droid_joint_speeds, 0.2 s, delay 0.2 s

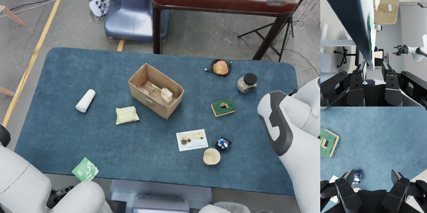R joints -23 -15 -2 -143 -1 128 -30, 396 -434 240, 0 1 -100, -64 -77 -1, 70. L joints 54 55 27 -139 -46 82 67, 110 342 10, 50 -87 -2, 2 -2 100, 30. Camera 66 -10 1087, 40 3 -92, 10 -100 1

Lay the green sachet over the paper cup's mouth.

[0.00, 0.00, 0.00, 0.00, 0.00, 0.00, 0.00, 0.17, -0.07, -0.03, -0.07, -0.11, -0.11, 0.09, 0.03, 1.00]
